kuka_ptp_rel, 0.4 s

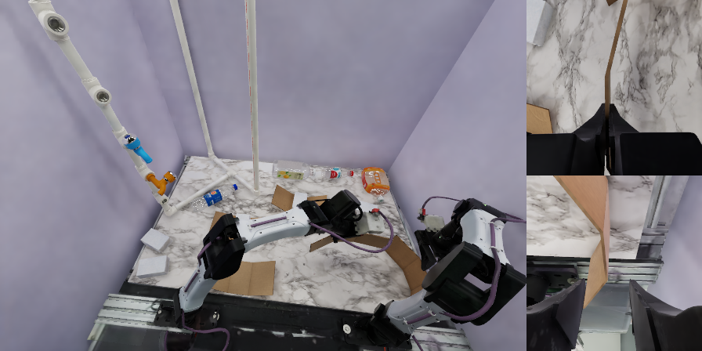R joints -40 91 77 -77 0 -42, 176 -480 151, -1 0 -100, 3 -100 0, 46. L joints -62 120 109 -27 12 24, 247 -216 186, 16 -77 -62, -98 -4 -21, 3. Camera -130 58 851, 68 4 -73, 7 -100 2

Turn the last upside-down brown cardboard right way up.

R: GRIP(44.7)
L: PTP_REL {A1 1.60, A2 1.52, A3 -0.08, A4 -1.91, A5 9.59, A6 -11.76}
L: GRIP(0.0)
